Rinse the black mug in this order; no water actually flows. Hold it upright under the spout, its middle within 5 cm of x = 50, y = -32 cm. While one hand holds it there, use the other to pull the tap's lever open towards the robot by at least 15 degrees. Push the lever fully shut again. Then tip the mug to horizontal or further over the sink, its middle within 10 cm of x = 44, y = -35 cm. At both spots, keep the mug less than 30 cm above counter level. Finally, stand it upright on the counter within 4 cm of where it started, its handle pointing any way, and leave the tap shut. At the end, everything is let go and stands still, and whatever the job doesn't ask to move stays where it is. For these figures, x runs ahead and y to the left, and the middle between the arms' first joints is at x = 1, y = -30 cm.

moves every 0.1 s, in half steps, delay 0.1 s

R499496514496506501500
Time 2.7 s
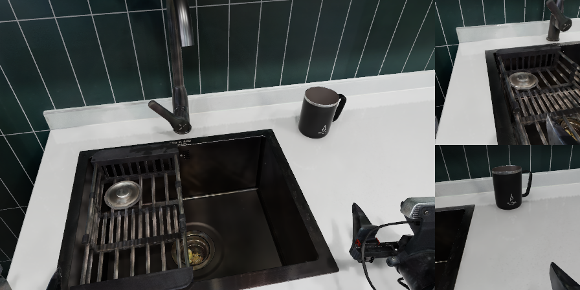C543 R570613336489509599599508511088 L429617308500510599600502500088

R500492531489514502500
R500472557485526505487
R501458574482536507487
R502452598476548509480
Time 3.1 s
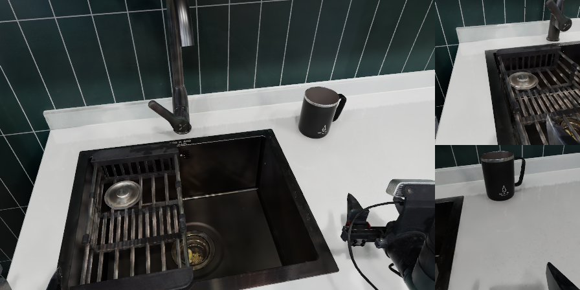C543 R569613343498522598600508500079 L429617308500510599600502500088

R503454611467558511486
R502462619459562512481
R502472617453562511487
R503484615453558511482
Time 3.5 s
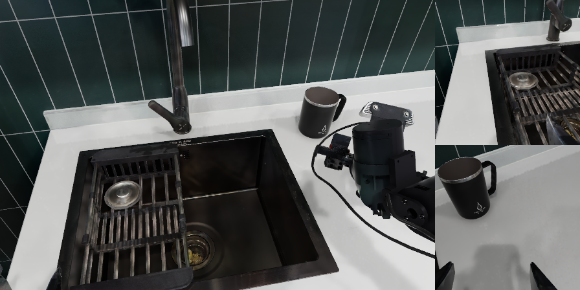C543 R567603366528544585593509465055 L429617308500510599600502500088

R508490610453554509488
R507500602457542509490
R505508593463530511495
R503516574471514510500
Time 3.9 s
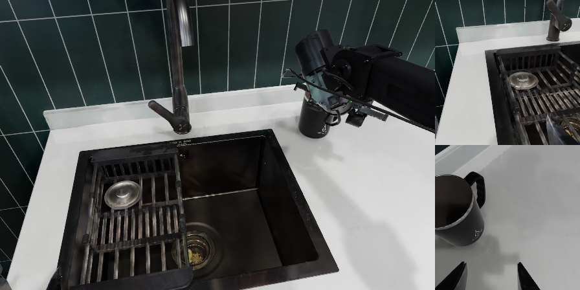C543 R566600391545566560579502438038 L429617308500510599600502500088

R500520559478506510500
R500514541484502509500
R501512527489500506500
R502506509491500502500
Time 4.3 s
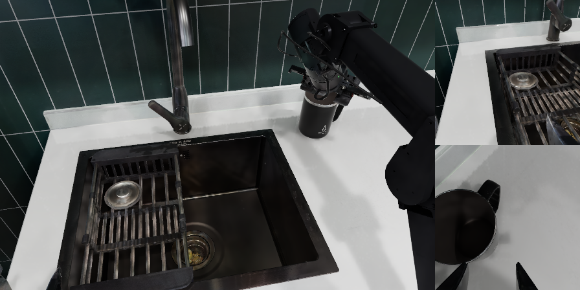C543 R565603404543575550576500435036 L429617308500510599600502500088

hold
R501500494
R503498495
R503498496
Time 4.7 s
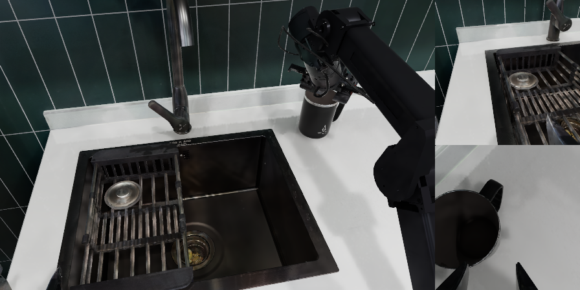C543 R565604405542577548576499435036 L429617308500510599600502500088

R503498496
hold
hold
hold
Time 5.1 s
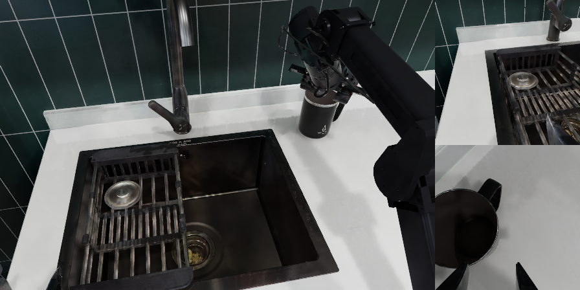C543 R566604404543577547576498435036 L429617308500510599600502500088

R513516517
R522530531
R518528530
R513528525
R509526524
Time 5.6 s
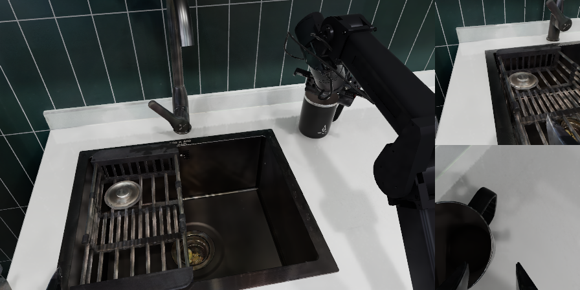C543 R570608408543577546575497434036 L429617308500510599600502500088

R509528524
R512524521
R507516516
R503514513
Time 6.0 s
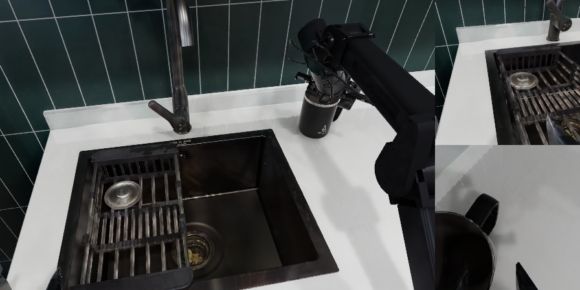C543 R572613411543577546575497434036 L429617308500510599600502500088

R503514513
R505514513
R506516511
R504516511
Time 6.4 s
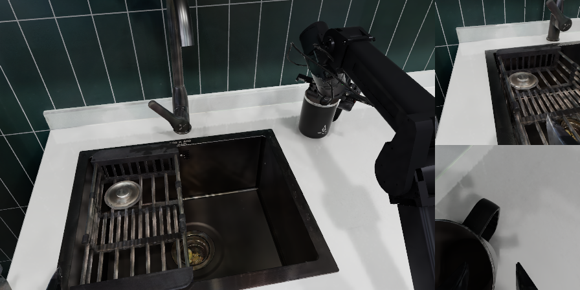C543 R573615413543577547575498434036 L429617308500510599600502500088

R502514511
R500508508502500500463
R499506506502500500463
R499504506502500500478
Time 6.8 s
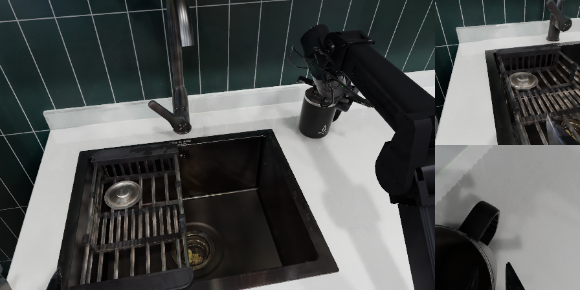C543 R574616414543577547575498434015 L429617308500510599600502500088

R499504504500500502493
R500504502500500502493
R498504502500500500493
R498504502
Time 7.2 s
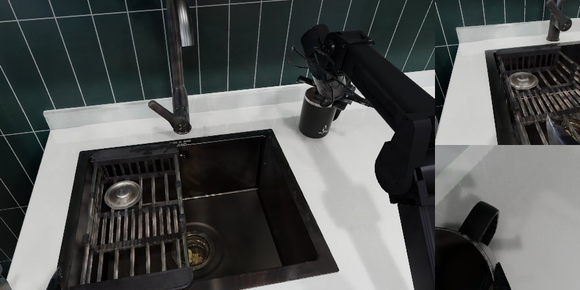C543 R574616414543577547576498435007 L429617308500510599600502500088

hold
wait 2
R501488496 L507498516497500495500
R502472490 L514496532496502491500
R485456476500490500493 L521480554497502485494
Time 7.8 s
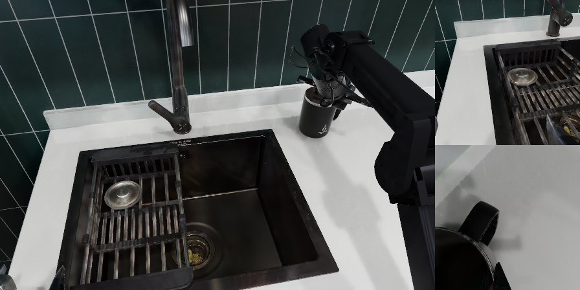C543 R574616414543578547576498435007 L431620310501515599600501499088

R465438470504480501493 L526466571500500480494
R421442467508458502493 L535460595500500471490
R384456468510442502493 L542458611497500467493
R364472467509430504493 L546460620493502464490
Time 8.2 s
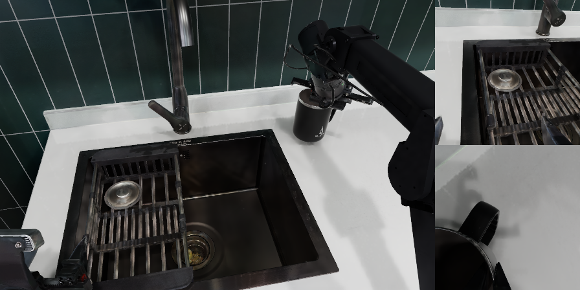C543 R565612407535579550585496448007 L438618324506523597599488496078

R361476469509426504493 L548464620490502461494
R363472469511424504493 L553472619486504460490
R363470469512424502493 L555478618484506460493
R362472467509424504493 L555484616482506461490
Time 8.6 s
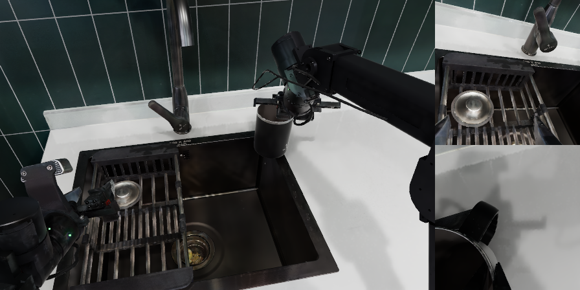C543 R540614398507580559600497492007 L446613348513529595594466498066

R356472464509422504493 L555484616482506461494
R367472464509426506493 L553484609483506464491
R374472466509432506493 L550486600483504466494
R394474472509444506493 L542488582484504470493
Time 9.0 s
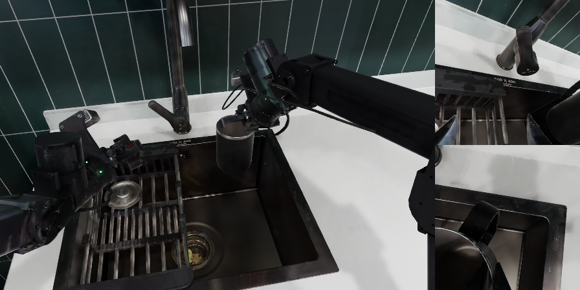C543 R515614390478580555592499538007 L456611371524535591584445499055

R404476478509452506493 L537488569487504475500
R428478485507464506493 L526490552490502481500
R445476489507472506493 L518492539493502486500
R468476495505484505493 L510494519495502493500
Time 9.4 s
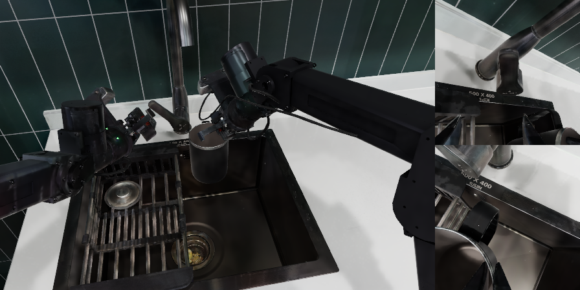C543 R500614385464580548579499561007 L462610384530538588575434503049

R482476500505492505493 L505494505
R489476502505496505493 L502492500
R489476502505496505493 L500490502
R489476502505496507493 L500492502
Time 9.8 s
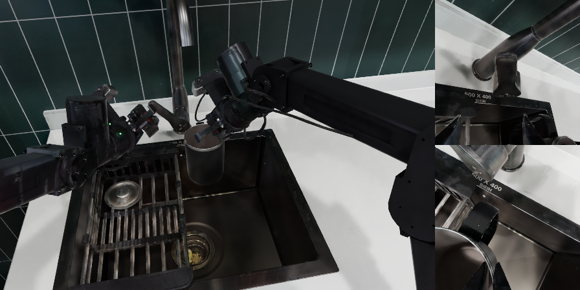C543 R499614385462580547577499564007 L463610386531539587573432504049

R489476502505496507493 L500492502
R491480502503498505493 L500494500
R495482505 L500496500
R498488502
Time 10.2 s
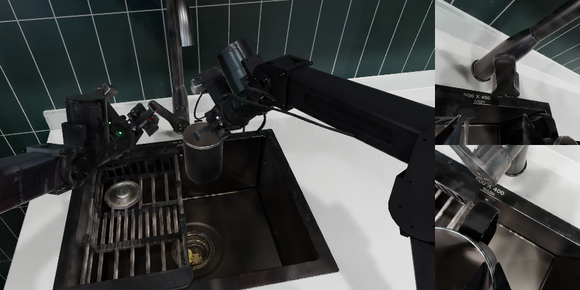C543 R498612385460578547576499565007 L463609386532539587573432504049

hold
L500496500
hold
L505500524496504499500
L511502547490510500500
L509510537490508500500
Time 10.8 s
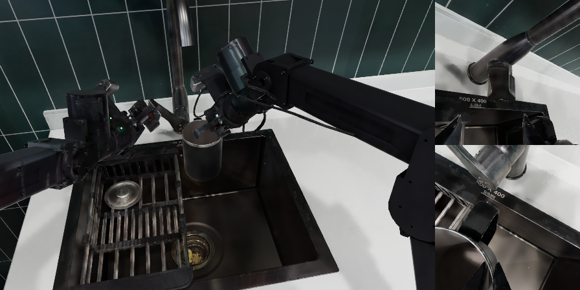C543 R497611385460578547576499565007 L465608389533539586573431502049

L506520528487508501500
L506516532489508502500
L508512532489510502500
L507516524489508502500
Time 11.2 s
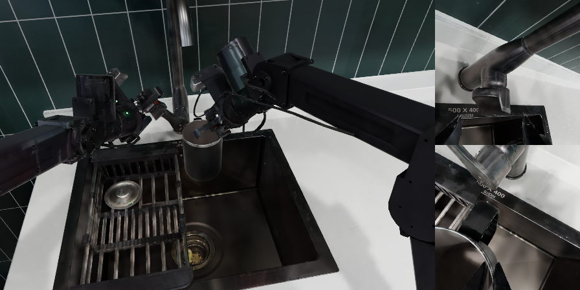C543 R497611385460578547576499565007 L467608396538543582572431503049

L505514513493506503500
L503512513495504503500
L503510515496504501500
L503510515496506501500
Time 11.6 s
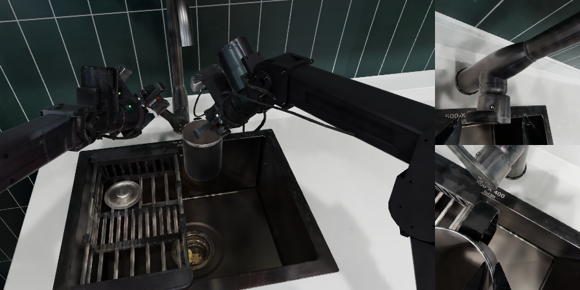C543 R497611385460578547576499565007 L468609399541546579573431503049

L501510513494506501500
L501510513493504503500
L502510511495504503500
L501512504498502502460
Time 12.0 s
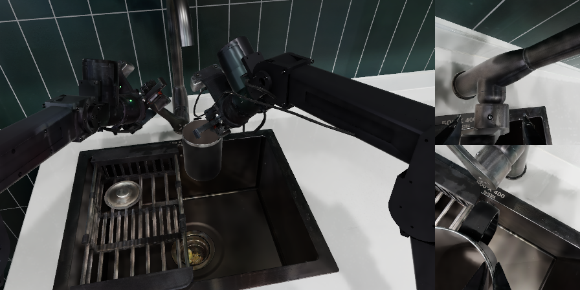C543 R497611385460578547576499565007 L468609402542548577573431503049

L500510500498502502460
L500508500500502502473
L502502500500502500486
L502500500502502500486
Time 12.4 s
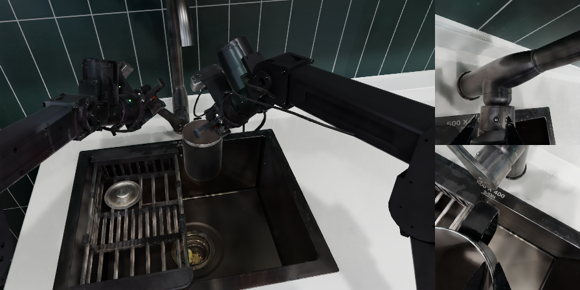C543 R497611385460578547576499565007 L467611403542550576573432505024

L502502500502502500486
hold
hold
hold
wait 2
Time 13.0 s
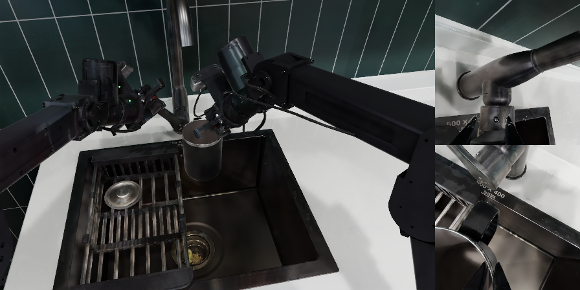C543 R497611385460578547576499565007 L467611403542549576573432504024

L503502495506494501490
L504504491514488501490
L507506485520480502490
L508506481524476501490
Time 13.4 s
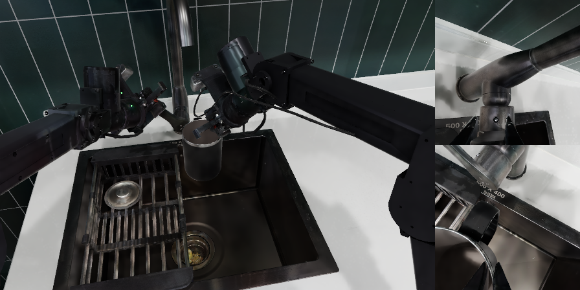C543 R497611385460578547576499565007 L468611402538544581573431503024

L508508483524476501490
L508508483522476501490
L507508487516480501490
L506506489514484501490
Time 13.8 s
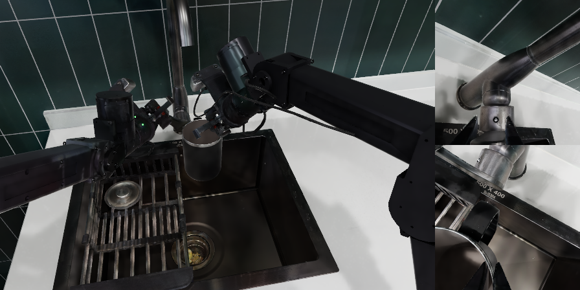C543 R497611385460578547576499565007 L469612399526531592573432502024

L504504493506490499490
L503502495
hold
L503502496
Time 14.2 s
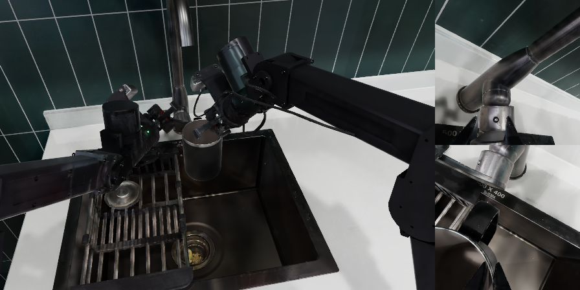C543 R497611385460578547576499565007 L469613398521526594573432502024

L503502496
L503502496
L503502496
hold
L500500502490506500490
L496496507484514501490
L493494515475524501490
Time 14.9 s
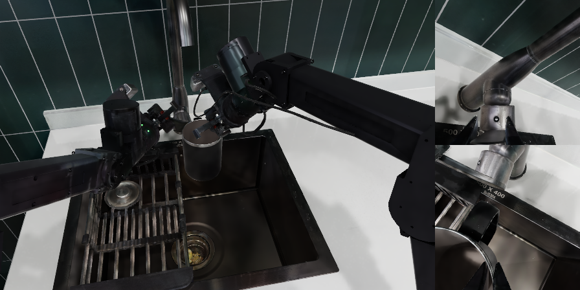C543 R497611385460578547576499565007 L469613398522529593573432504024

L492492521471528500490
L491492523467532499490
L493492523468532497490
L495496522474528499490
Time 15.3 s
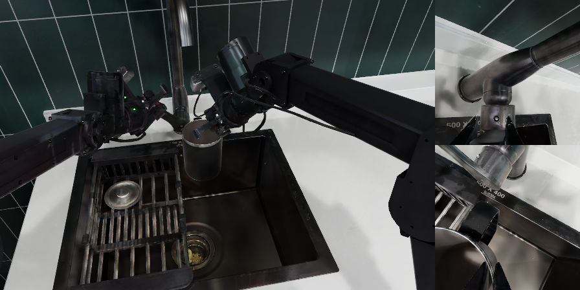C543 R497611385460578547576499565007 L468611402538547580573432504024

L498496518478524499490
L496496518486518499490
L496494520492512498490
L496494520
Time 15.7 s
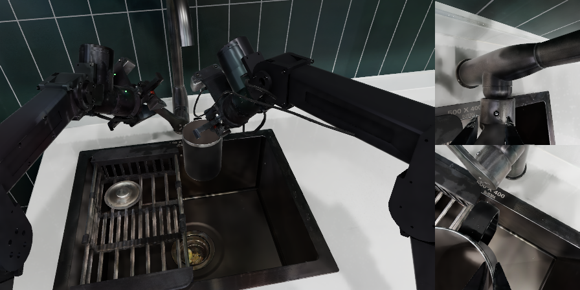C543 R497611385460578547576499565007 L467611403550559563573432506023

L496492520508500500490
L496492520510498500490
L495492522510498500490
L496492520510498500490
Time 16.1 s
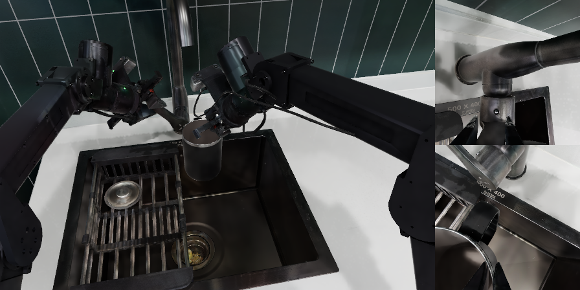C543 R497611385460578547576499565007 L468611403552560561573432506023

L496492520510498500490
L496492520510498500490
L496492520510498500490
L496492520510498500540
L495492522510498500540
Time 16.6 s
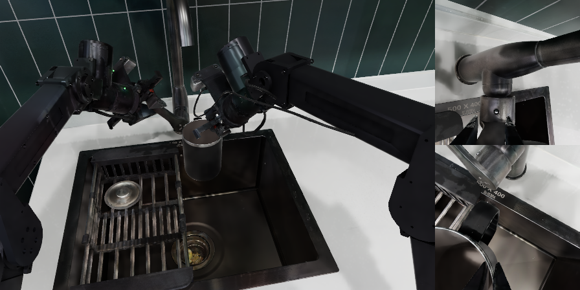C543 R497611385460578547576499565007 L467611403551560561573432506028

L495496513506498499535
L493502503500498500515
L494502501
L496498499
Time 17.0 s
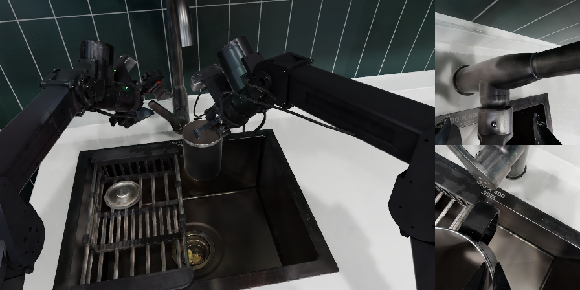C543 R497611385460578547576499565007 L468611406551557564573432503067

L496498499
hold
L500500492502500500500
L499500484502498500500
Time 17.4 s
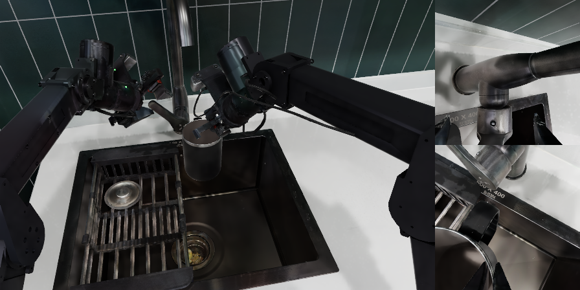C543 R497611385460578547576499565007 L468611405551558564573432504067

L499488475506496501500
L500476471512494500500
R501496496507496495493 L504474462515492499500
R502492492512494490493 L506476452515492499500
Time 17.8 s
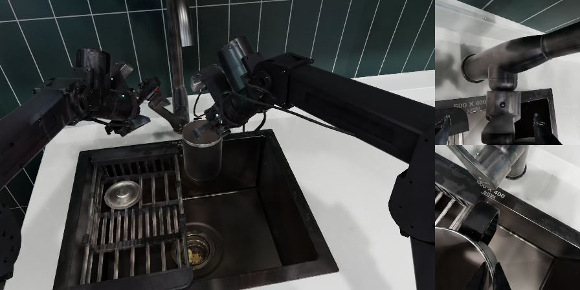C543 R497611385460578548576499565007 L466612399548558566573432506067

R503486486522490482493 L504474442516492499500
R505482485530486476493 L499474436518490500500
R506476479540482465493 L484474431520488500500
R507472477547478459493 L468474426521486498500
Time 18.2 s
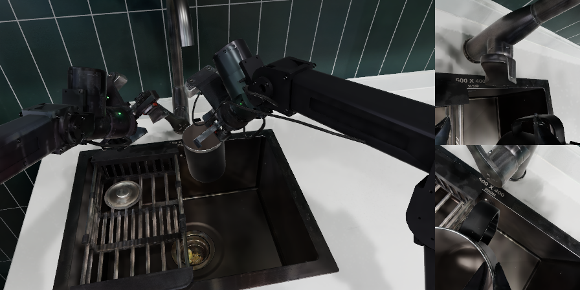C543 R498608381464576554569482570007 L466610386544553572573432505067

R505472475555476454493 L449474432519486498500
R505474477557476453493 L439476438518488500500
R505478478559476451493 L441480451514490501500
R503482478559478451493 L452486457512492500500
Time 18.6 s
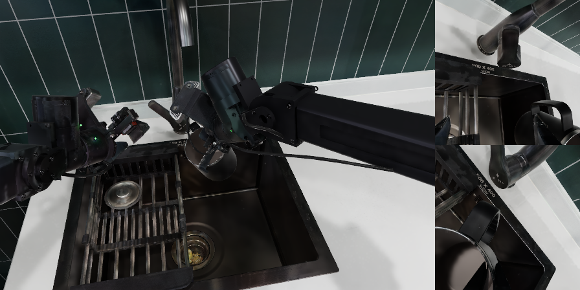C543 R497604374471565570546445569007 L458607373539546580573431504067

R503486478559478451493 L466488468510494500500
R501486478559478451493 L476492477508496502500
R500490480561478452493 L488492489506500501500
R500492480561478452493 L497496495
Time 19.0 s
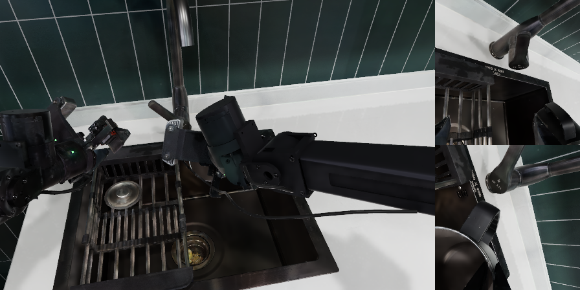C543 R496604367473546584514415551007 L451605367535542584572431505067

R499496484561480452493
R499498484561480453493 L502498498
R503502484560480455493 L502496500
R503506486556480457493 L502496500
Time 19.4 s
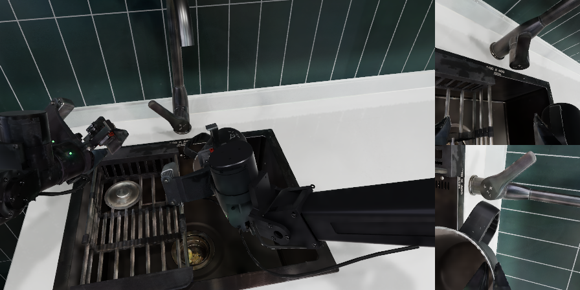C543 R495606362467524591481404518007 L451605366535542584572431504067

R500508488549484461493
R500508490544484466493
R502506492534488474493
R501506494527490479493
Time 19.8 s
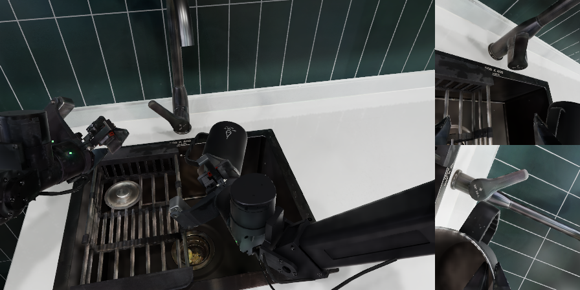C543 R495608360459507591459409489007 L451605367535541584573431503067

R504502499517496489493
R504502501509500496493
R504502501
R504504501
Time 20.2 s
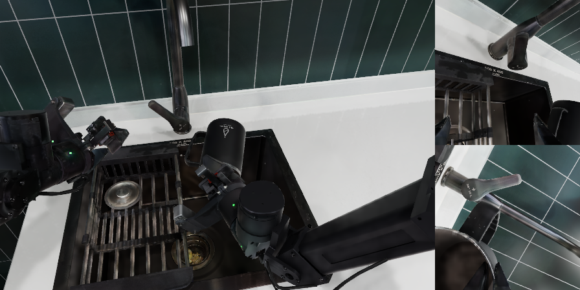C543 R495608359455502589455413479007 L451605367535541584573431503067

R506506501
R505506503
R504504501
hold
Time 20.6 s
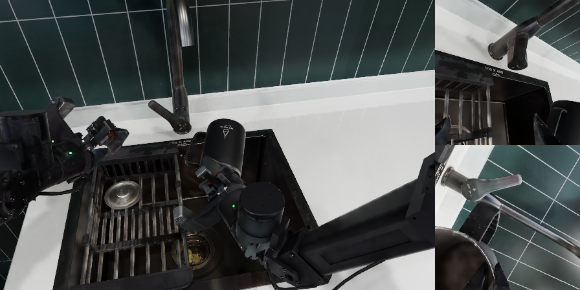C543 R495609359455501589455414479007 L451605367535541584573431503067

hold
hold
hold
hold
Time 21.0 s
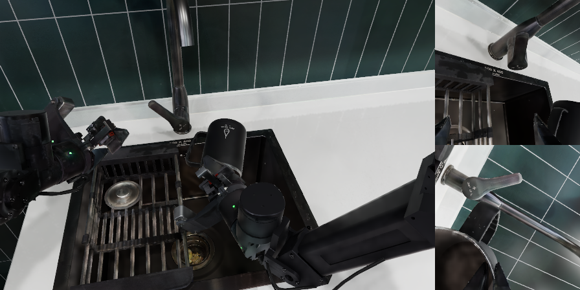C543 R495609359456501590454414479007 L451605367535541584573431503067

R503498505495504505493
R506494509492510511493
R510490519483518521493
R514482523477524530493
R519480526471530541493
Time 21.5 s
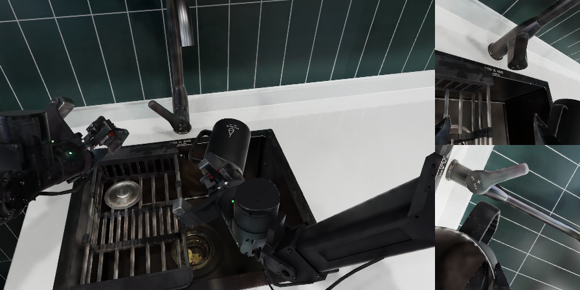C543 R497608362463504593460409488007 L451605367535541584573431503067

R524480532466536546493
R533484538465540552493
R542488542464544554493
R552492544464548556493
